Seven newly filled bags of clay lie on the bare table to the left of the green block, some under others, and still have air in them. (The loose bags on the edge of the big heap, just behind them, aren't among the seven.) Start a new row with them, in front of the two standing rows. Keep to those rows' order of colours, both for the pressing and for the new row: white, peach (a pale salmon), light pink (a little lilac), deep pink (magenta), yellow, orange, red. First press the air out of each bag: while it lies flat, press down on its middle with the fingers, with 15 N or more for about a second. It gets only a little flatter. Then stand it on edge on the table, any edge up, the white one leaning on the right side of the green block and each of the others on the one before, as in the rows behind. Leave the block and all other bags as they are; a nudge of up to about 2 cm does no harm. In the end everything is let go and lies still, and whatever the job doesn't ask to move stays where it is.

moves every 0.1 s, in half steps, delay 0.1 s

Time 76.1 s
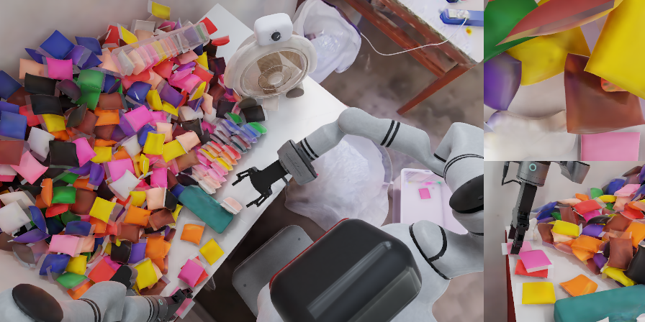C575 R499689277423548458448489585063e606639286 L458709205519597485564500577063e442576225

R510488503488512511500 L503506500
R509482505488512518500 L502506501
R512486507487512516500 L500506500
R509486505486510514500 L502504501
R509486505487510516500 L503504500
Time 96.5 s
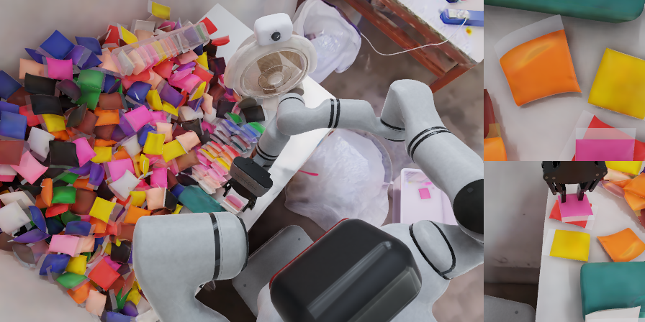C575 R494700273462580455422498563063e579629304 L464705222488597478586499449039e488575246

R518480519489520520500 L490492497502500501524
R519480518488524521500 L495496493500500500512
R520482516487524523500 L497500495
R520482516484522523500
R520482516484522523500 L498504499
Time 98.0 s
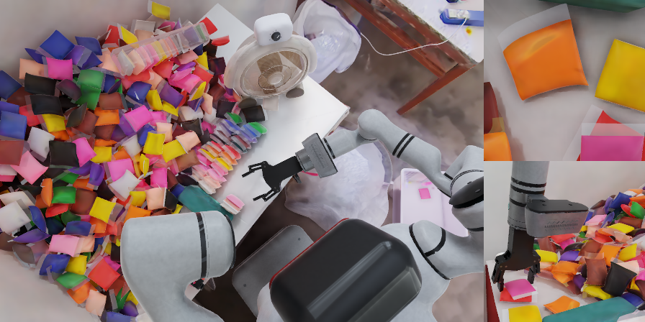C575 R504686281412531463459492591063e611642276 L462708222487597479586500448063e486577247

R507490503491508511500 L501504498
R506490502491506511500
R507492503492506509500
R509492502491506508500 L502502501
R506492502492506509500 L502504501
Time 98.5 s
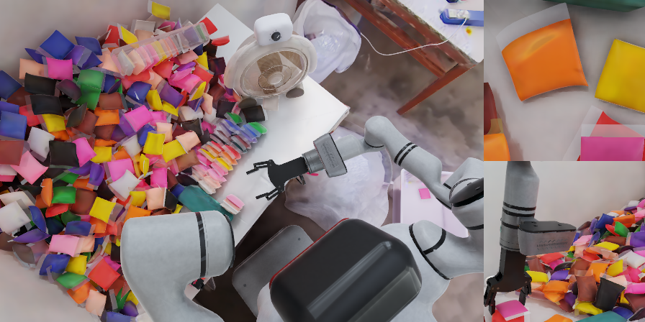C575 R506683282408521467465495594063e610644271 L462708222487597479586500448063e485578247

R506492502494504508500
R506494502494504508500
R506494502494504508500
R506494502494504508500
R505492504494504508500
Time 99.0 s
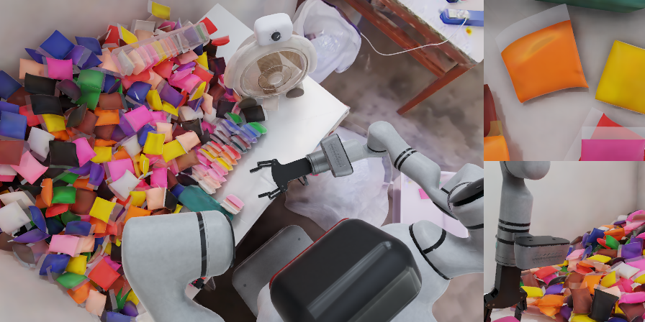C575 R507682282405512470469497595063e609645269 L462708222487597479586500448063e485578247

R506492502492506509500
R506492502492506509500
R506492502492504509500
R503494503495502506500
hold
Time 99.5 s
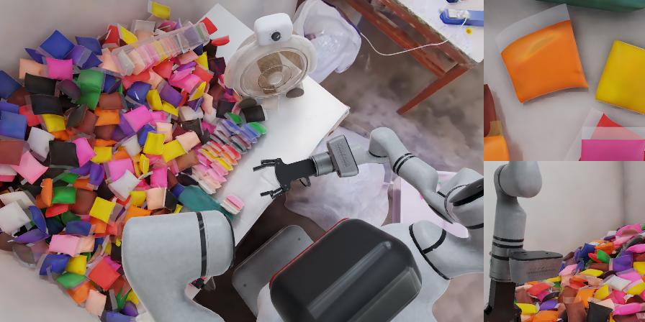C575 R509680283404504473473500596063e608646267 L462708222487597479586500448063e485578247

hold
hold
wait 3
L500500500500500500465
L500498500500500500465
L497498500500500500474
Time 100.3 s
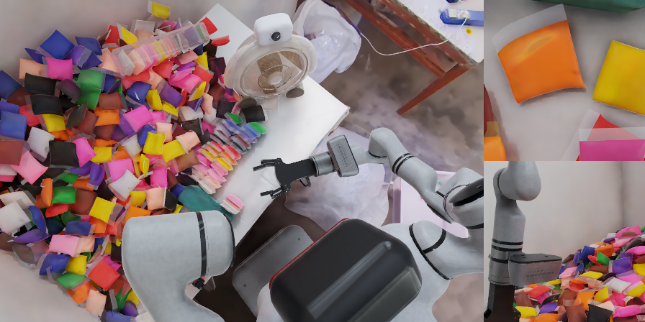C575 R509680283404503473473500596063e607646268 L462708222488597479586500448049e485578247

L497500500500500500479
L497500500502500501479
L497498500502500501479
L497484500
L499472502
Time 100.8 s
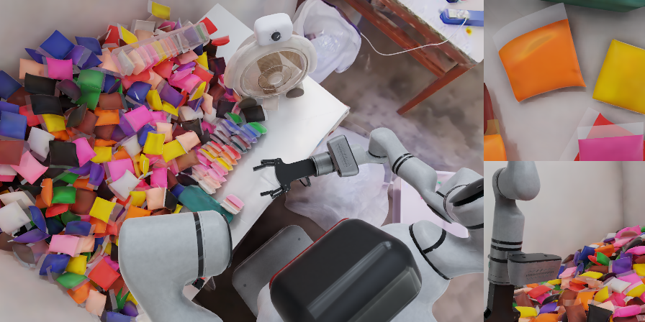C575 R509680283404503473473500596063e607646268 L462707222487597479586500449049e485577247

L502478501
L503492500
L503498497
L503500497
L503500497
L504500495
L503500497
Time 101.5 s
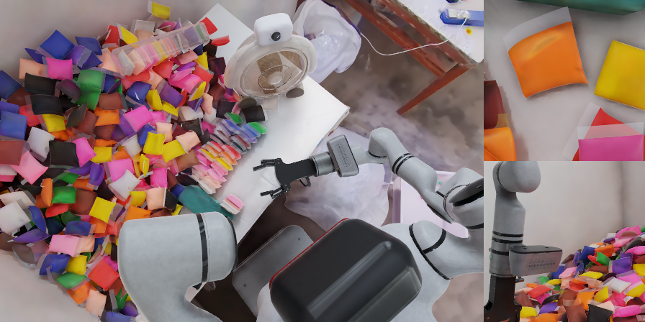C575 R509680283404503473473500596063e607646268 L462705222487597479586501449049e486574246

hold
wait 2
L503480503
L503460505
L515444533502504494490
L528438558504510488490
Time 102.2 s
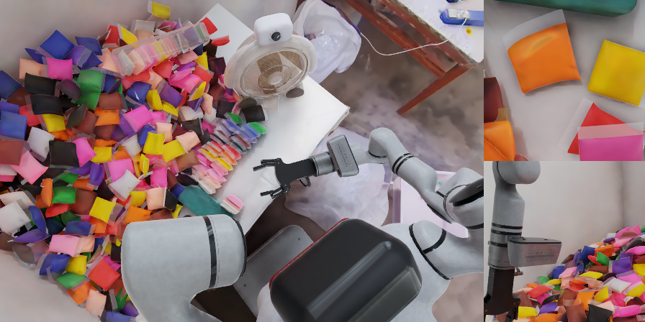C575 R509680283404503473473500596063e607646268 L463700223488597479586499448049e489570245

L533452570507512485490
L533468568508512483490
L529478557507512485490
L529484559506512487490
L532486562507512485490e506500499
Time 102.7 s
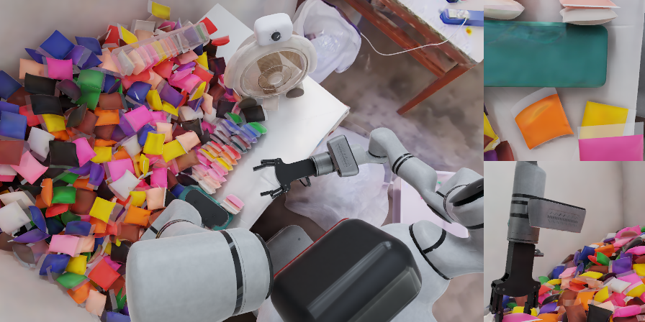C575 R509680283404503473473500596063e607646268 L471690238499599485579491440049e493562242

L530488558506510487490
L534490556506510487490
L536492560507512485490
L536494554507512485490
L536496554507510485490
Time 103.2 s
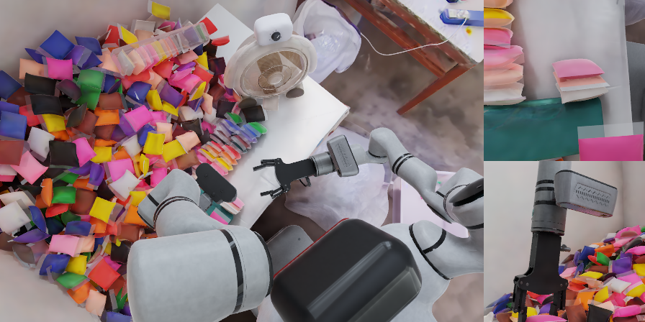C575 R509680283404503473473500596063e607646268 L480688255512599491570485430049e493563242

L539496557507512485490
L537498553507512488490
L540500550508512486490
L543500552511514483490
L531498538507510488490
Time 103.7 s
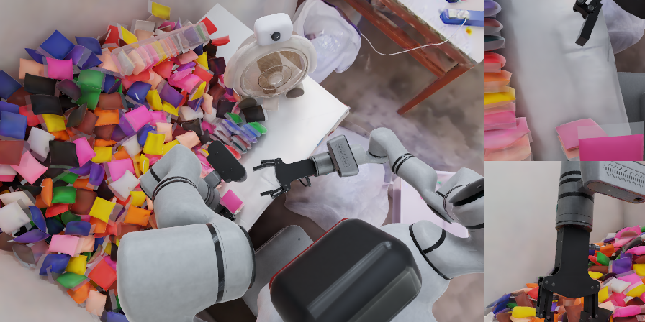C575 R509680283404503473473500596063e607646268 L489687268522597497561484422049e489566243

L529500531508510486490
L535500536512514482490
L534500535513514480490
L530500529515514481490e472516503
L526500521517514483490
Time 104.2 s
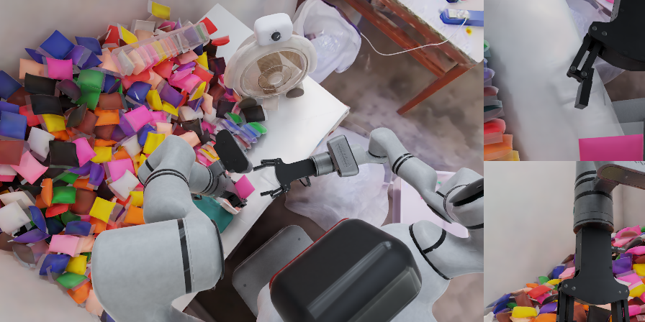C575 R509680283404503473473500596063e607646268 L498686278537593504546485412049e481570244

L525500517517512483490
L517498514517512483490
L514500511518512481490
L511500512519510482490
L508500509518510484490
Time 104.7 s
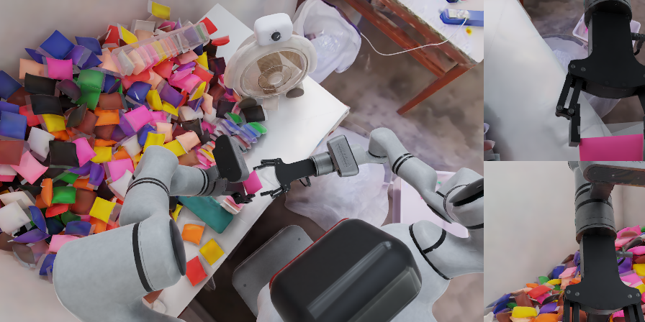C575 R509680283404503473473500596063e607646268 L503686281551585512533493406049e473573244

L508500506513508487490
L506500505510506490490
L507498503505502494490
L506500502
L507498503
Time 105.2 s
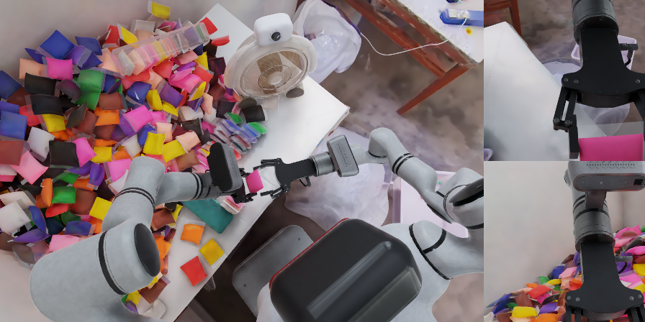C575 R509680283404503473473500596063e607646268 L505686283559579516527500404049e465577242

L506500502
L506500502
L509500502
L506500502
hold
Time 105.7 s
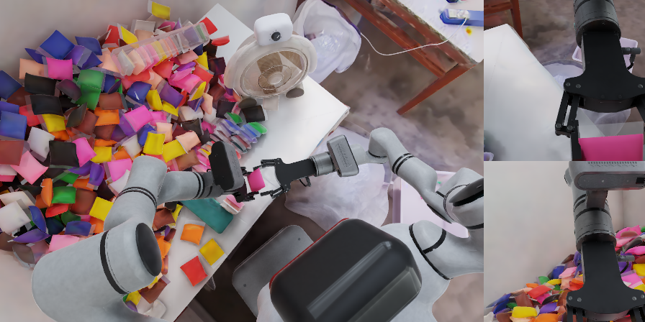C575 R509680283404503473473500596063e607646268 L506686283559579517527500404049e466577242

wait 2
R500500503
R499502504
R499502504
R499502504
R497500503503500500465
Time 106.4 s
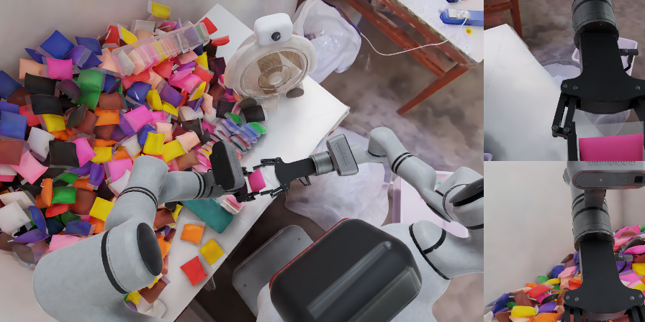C575 R509680284404503473473501596063e607646268 L506686283559579517528500404049e466577242

R497500500503500500465
R498502499500500500475
R498502499500500500480
R498500499500500500480
R498500499500500500480
